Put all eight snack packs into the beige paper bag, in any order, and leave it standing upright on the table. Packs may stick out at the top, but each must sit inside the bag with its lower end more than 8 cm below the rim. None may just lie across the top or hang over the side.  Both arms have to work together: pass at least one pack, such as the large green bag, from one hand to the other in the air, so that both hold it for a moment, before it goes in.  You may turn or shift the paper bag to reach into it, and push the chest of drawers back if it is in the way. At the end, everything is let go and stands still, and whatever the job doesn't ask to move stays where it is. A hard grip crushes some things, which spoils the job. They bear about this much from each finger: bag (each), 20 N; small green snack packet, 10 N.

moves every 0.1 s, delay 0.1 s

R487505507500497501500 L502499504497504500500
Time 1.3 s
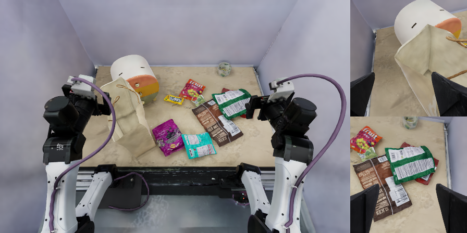C562 R580634340497534594599488507089 L423628342506522597597520489088

R475511513501493502500 L503498509494507501500
R464515519501490503500 L506495513492511501500
R473509519503494503500 L507489510495511501500
R476503521505497503500 L510485508496513502500
R474500523506498503500 L511485505496515502500
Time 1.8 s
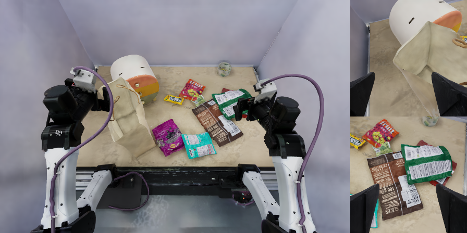C562 R567642344483538591597491523089 L422631348513535593596518479088

R467502524507496504500 L511482506496516502500
R473500522506497504500 L509483505497514501500
R475500522507499504500 L510488505496515501460
R472498522507499504500 L511491505495516501460
R464499522508496505500 L511489506495517501464
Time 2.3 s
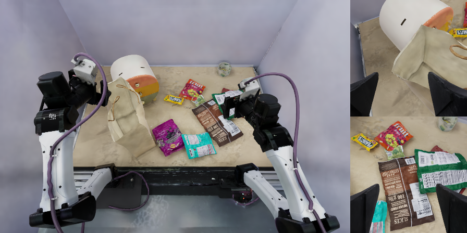C562 R555647350474537589595492531089 L423629352524543587593516467049

R470498519507497505500 L510487504497515500491
R472498519507498505500 L510489504497516500494
R469498518508498505500 L510491504496516499500
R461498518509497506500 L510491506496517499500
R468496516508498505500 L509491505497515499500
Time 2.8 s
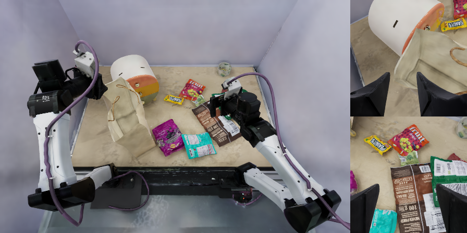C562 R541654355465537586591494540089 L424628357536549579587513453041

R469497517507499506460 L509492503497516499500
R468495517508499506460 L509491502496517499500
R461499517508497507460 L509489504496518499500
R467499514507498506460 L509491502496515498500
R468499514507498507462 L510495500496516498500
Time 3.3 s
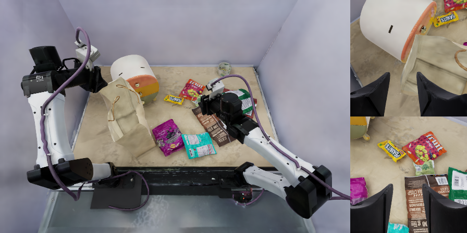C562 R527661359458536584588494546029 L423628362546555569579509440041

R466496514508498507479 L511495498495516497500
R459498515508497508500 L510493501495518497500
R466499512506498507500 L510494499496515497500
R466498512507498507500 L512502498495515496500
R465495513508498508500 L514507495495515496500
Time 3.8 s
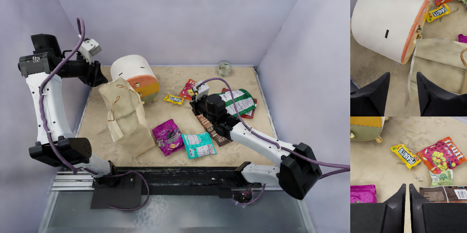C562 R514667362453534581586495552006 L424629366555561558570504429041

R459497514508497508500 L516507498496516495500
R465495512507497508500 L515505499497514495500
R464491513508497509500 L513500497499510495500
R460484515510497511500 L513493494501507495500
R453485516511496512500 L513488492503506495500
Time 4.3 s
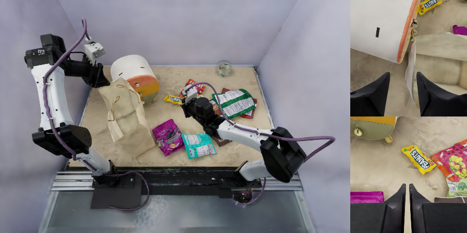C562 R502676364447533578582496557006 L424635367560564548563499423041

R458482514510497511500 L513487492503505495500
R457478515511497512500 L512487493503505496500
R456474515512497513500 L512487493503505496500
R449477516512496514500 L510488493503504496500
R457480513510496512500 L508490495502503497500
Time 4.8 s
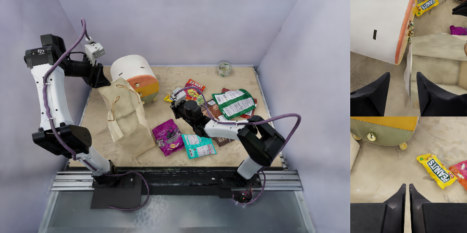C562 R486683367440527575577497563006 L426633366564561547560498420041

R458482512510496511500 L505494496
R456480512511496512500 L503495497
R449481513511494513500 L501497499
R455482509510495512500
R457485509510494511500
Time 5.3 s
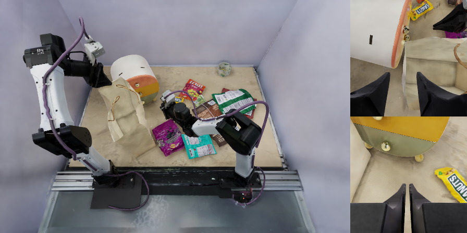C562 R473690369435522572574498567006 L427632366566560546559497419041

R456483510510494512500
R450484512511494512500
R456484510510494511500
R461483510509495510500
R468479512509496509500
